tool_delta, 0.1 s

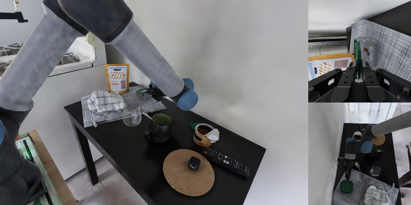R -7 442 807, -59 47 66, 31 88 -35, 8. Camera 515, 3 54 84, 100 -5 0

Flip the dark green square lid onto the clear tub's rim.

R500498499500500499492
